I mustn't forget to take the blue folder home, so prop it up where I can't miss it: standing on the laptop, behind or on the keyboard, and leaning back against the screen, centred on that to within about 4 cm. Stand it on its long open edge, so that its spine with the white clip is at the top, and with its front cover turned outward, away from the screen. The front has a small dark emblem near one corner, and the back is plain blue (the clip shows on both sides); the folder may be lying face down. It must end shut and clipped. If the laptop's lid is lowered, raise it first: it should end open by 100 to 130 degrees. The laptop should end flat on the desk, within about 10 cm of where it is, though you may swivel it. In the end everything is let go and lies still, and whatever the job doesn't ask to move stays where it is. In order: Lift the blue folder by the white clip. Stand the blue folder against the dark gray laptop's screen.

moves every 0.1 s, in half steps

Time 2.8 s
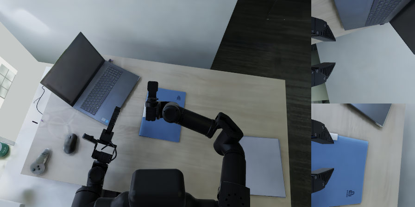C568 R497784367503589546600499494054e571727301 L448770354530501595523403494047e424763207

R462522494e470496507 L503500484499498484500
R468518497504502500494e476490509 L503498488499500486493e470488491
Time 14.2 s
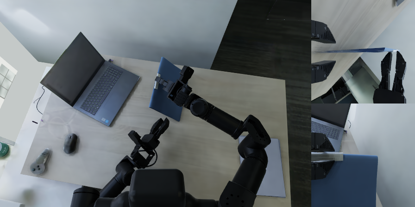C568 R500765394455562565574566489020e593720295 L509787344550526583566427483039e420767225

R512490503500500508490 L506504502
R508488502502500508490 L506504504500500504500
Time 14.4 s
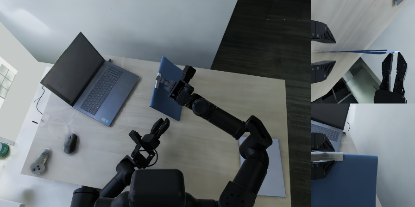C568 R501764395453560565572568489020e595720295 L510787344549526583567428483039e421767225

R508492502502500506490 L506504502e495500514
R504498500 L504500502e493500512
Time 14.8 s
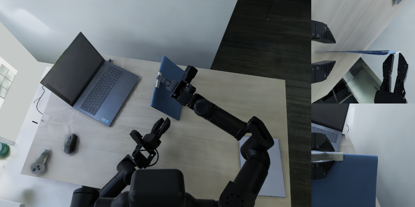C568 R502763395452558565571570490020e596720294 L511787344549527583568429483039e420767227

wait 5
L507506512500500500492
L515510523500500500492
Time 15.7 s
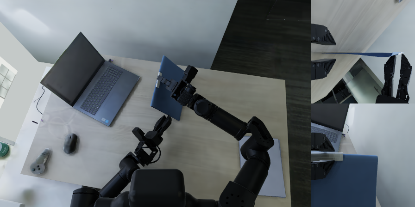C568 R502763395452558565571570490020e596720294 L514790349549527583568429483028e425768231

L528510535502498500486
L523508529502498498489e520504537
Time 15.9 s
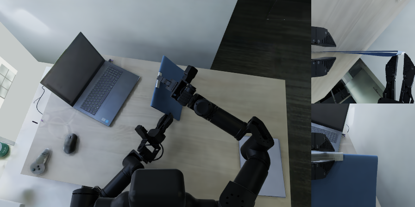C568 R502763395452558565571570490020e596720294 L516791353548526584568429483021e428769234

L513506517500498500484e503500530
L510502508500502502489
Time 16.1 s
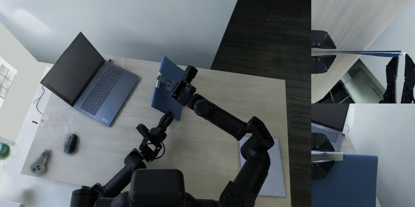C568 R502763395452558565571570490020e596720294 L517791354547526584568429484014e428769237

L504498502500502500486
L500500500500500500491
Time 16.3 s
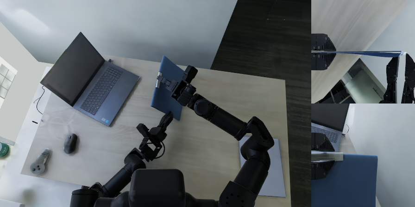C568 R503763395452558565571570490020e596720294 L518791355548526584568429484004e428769237

hold
R500500500504498500490 Le489498513
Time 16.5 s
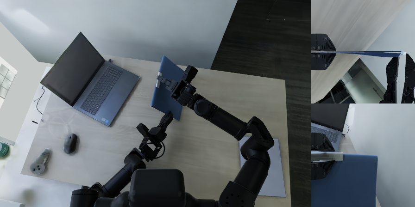C568 R502763395451558565570570490020e596720294 L517791355548526584568429484004e428769238

R502502500504496498490 Le487496517
R506504500504496498490
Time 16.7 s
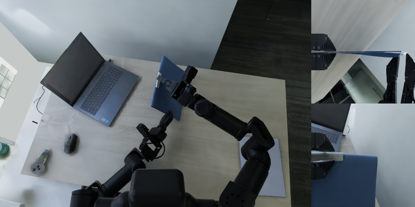C568 R502763395451557565571570492020e597720293 L518791354548526584568429484004e427769239

R504502502504496498514
R504502502
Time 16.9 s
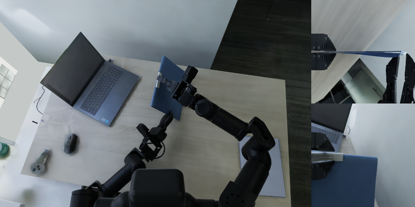C568 R503763395450557565571570494024e597720293 L518791354548526584568429484004e427769239

R506500496500500500518
R508492494500500500511
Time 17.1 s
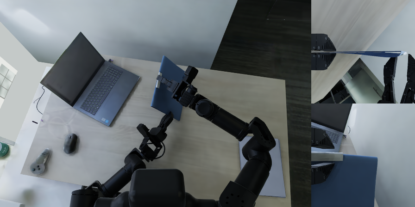C568 R503763395450557565571570493034e598719293 L518791354548526584568429483004e426768239

R513484485500500500509 Le487496517
R515478481502500500506 Le487496517
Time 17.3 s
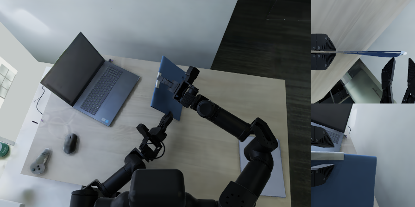C568 R505761393450557565571570494039e600719292 L518791354548526584568429484004e425768240

R515478481
R511484485
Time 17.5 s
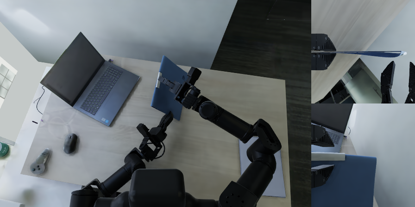C568 R506759391450557566571570494041e602718290 L518791354548526584568429483004e425768241

R510488490
R508490492
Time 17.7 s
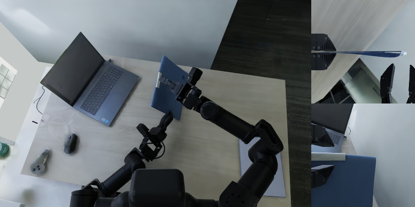C568 R507758390450557566571570494042e603718290 L518791354548526584568429483004e425768241

R506490490
R506490492
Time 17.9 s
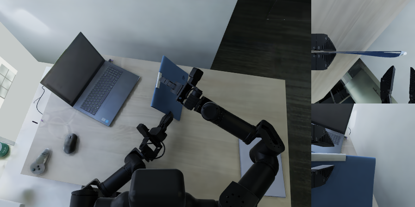C568 R507757389450557566571570494042e604717289 L518791354548526584568429484004e425768241

R508490492 Le491496512
R508492492 Le491496514
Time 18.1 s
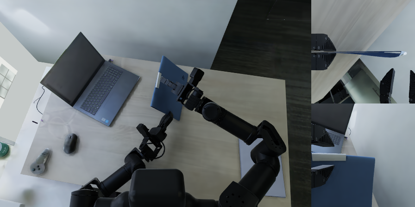C568 R508756388450557566571570494042e605717288 L518791354548526584568429484004e424768242

R504494496
hold
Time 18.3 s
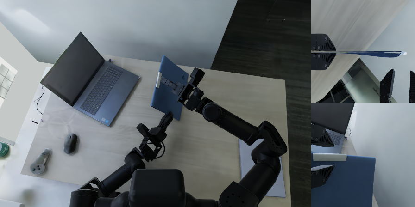C568 R508755388450557566571570494042e605717288 L518791354548526584568429483004e424768242

hold
hold
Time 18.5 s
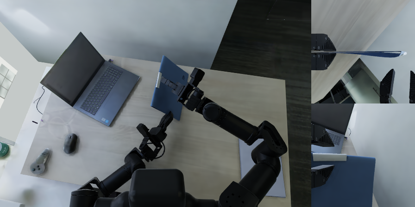C568 R508755388450557566571570494042e605717288 L518791354548526584568429483004e424768242

R516496493 L486482501
R529492487 L472462503500502500497
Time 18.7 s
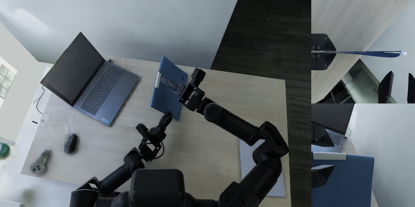C568 R510755387450557566571570494042e607716287 L516790354548527583568429484004e421767243

R543488482 L454450508
R549486476 L444452509504502500497
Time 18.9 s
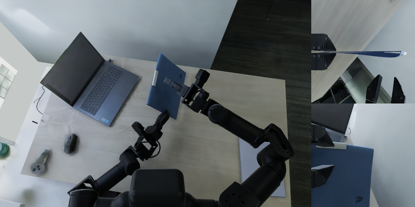C568 R513754385450557566571570494042e609715285 L513786355549527583568429483004e417766243

R551486476 L436468507502504502497
R549488478 L434480505
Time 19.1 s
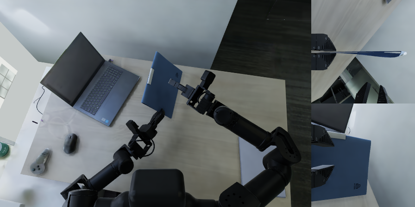C568 R520752382450557566571570494042e614712280 L504783356550527583568429482004e409763243

R531492485 L432482505502504502497
R520496491 L434482503
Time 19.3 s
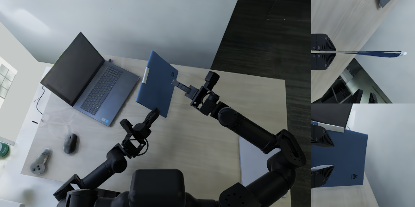C568 R523751381450557566571570494042e616711278 L497781356551527582569430481004e403760242

R504500494 L432482505502504502497
L434484503502504502497
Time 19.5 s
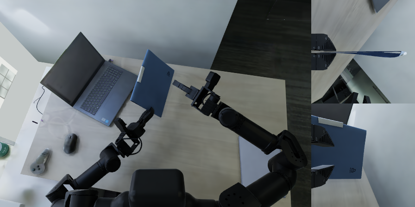C568 R524751381450557566571570494042e617711277 L492780357552527581569430480004e399757242

L432484505502504504497e453468484
L434484503e455466484
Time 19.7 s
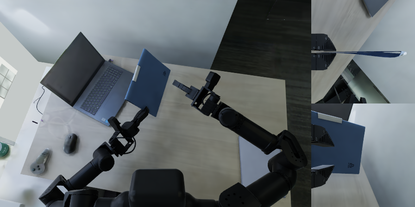C568 R524751381450557566571570494042e617711277 L485779357553527581569431478004e394754241

L430482505500502502497
L432484505500504502497
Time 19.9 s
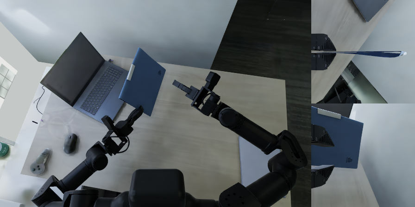C568 R524751381450557566571570494042e617711277 L478778358553528580570432478004e389749240

L432484505
L432488503502504502497
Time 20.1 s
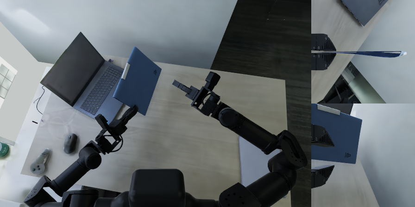C568 R524751381450557566571570494042e617711277 L471776358554528580569432477004e384744239

L434492505502504504497
L430498509500502504497
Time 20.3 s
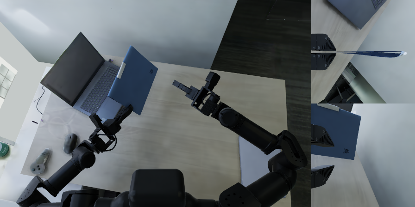C568 R524751381450557566571570494042e617711277 L462775359555528579570433475004e379738239

L430502507500504502497
L428506507e478466491
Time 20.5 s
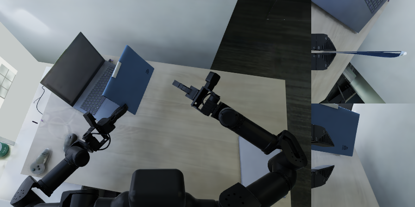C568 R524751381450557566571570494042e617711277 L457774359557527578569433473004e376735239

L426506509500502504497e482470491
L426506509
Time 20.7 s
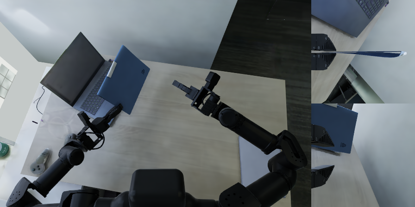C568 R524751381450557566571570494042e617711277 L450775360557528577570434472004e375732238

L426504509500502504497
L428506507500504504497
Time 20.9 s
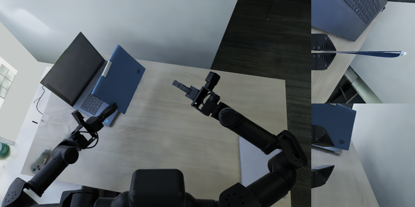C568 R524751381450557566571570494042e617711277 L443775361558528577570434472004e373728238

L426504509
L426506509498502504497
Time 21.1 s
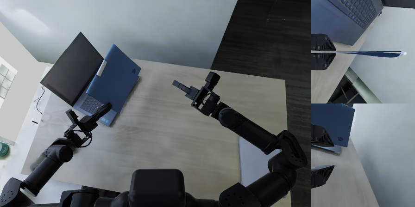C568 R524751381450557566571570494042e617711277 L434776362559529576570435470004e371724238

L428506509498504504497
L426502511
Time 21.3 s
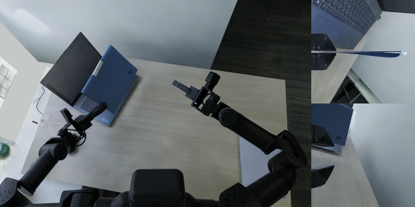C568 R524751381450557566571570494042e617711277 L427777362560530574570436469004e370722239

L427500513502502502497
L426500511
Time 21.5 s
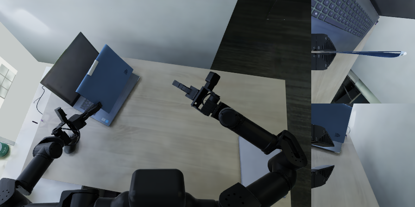C568 R524751381450557566571570494042e617711277 L420777363561530574570436468004e369721240

L424500511502502504497
L426500511
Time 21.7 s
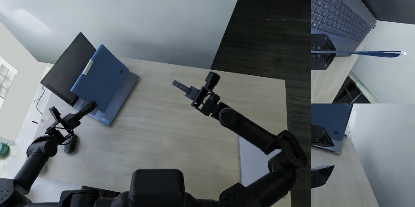C568 R524751381450557566571570494042e617711277 L414777364561530573570437467004e369720241

L427500513500502504497
L428502511
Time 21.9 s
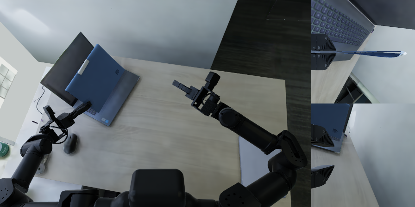C568 R524751381450557566571570494042e617711277 L407777364562531572570437466004e369720242

L427500513502502502497
L428500511502504502497e511522522
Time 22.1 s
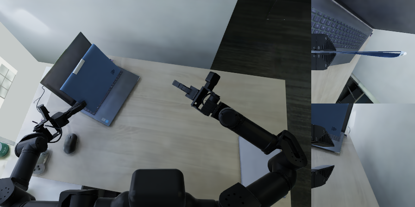C568 R524751381450557566571570494042e617711277 L398778365563531571570438465004e370722244

L427500515
L429496517502500502497
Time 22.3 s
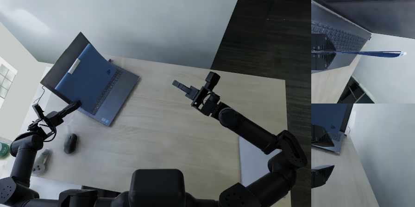C568 R524751381450557566571570494042e617711277 L391779366564532570570439464004e372724247

L457496512
L467504516
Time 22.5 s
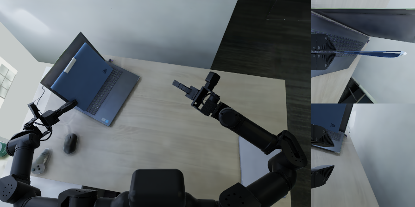C568 R524751381450557566571570494042e617711277 L387779367563532570571439464004e373725250

L469514515
L467514518
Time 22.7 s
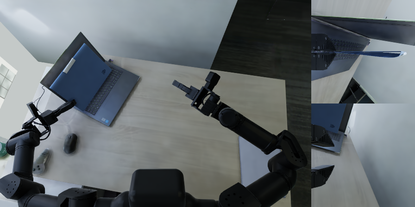C568 R524751381450557566571570494042e617711277 L385780368564532570571439463004e374727252

L477504513
L484506511
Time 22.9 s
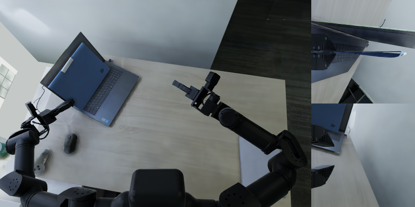C568 R524751381450557566571570494042e617711277 L382781370563532570571439464004e376728256

L486510509
L488508509
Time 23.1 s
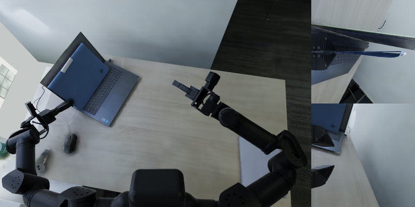C568 R524751381450557566571570494042e617711277 L380783370563532570571439464004e377729258

L488506509
L490506508
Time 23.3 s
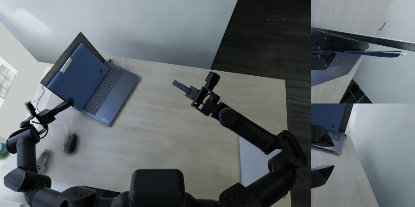C568 R524751381450557566571570494042e617711277 L380783371563532570571439464004e378729259

L494508506
L494510504
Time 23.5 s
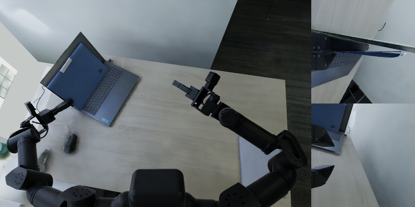C568 R524751381450557566571570494042e617711277 L379785371563532571571439464004e379730262

L496506502
L498502502
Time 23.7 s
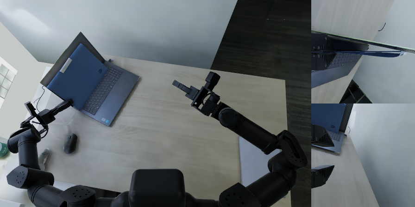C568 R524751381450557566571570494042e617711277 L378785371564531571570439464004e380730263

hold
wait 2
L502500500500500500514
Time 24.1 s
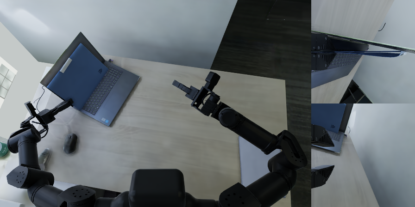C568 R524751381450557566571570494042e617711277 L378785371563531571571439464004e380730263

hold
L504498496500500500507
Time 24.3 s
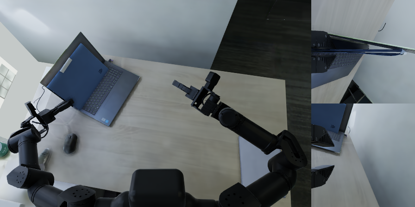C568 R524751381450557566571570494042e617711277 L379785371563532571571439464013e380730262

L504494494
L497496484
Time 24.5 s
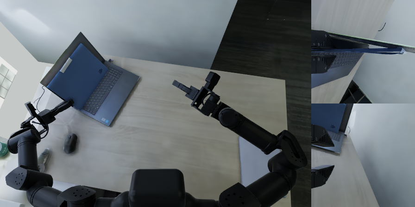C568 R524751381450557566571570494042e617711277 L379785371563532571571439464013e379730261

L491498476
L485500469500500500505
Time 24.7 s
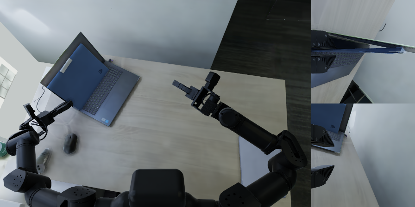C568 R524751381450557566571570494042e617711277 L377785368563531571571439464014e378730258

L484496467500502500505
L488484464498502500511
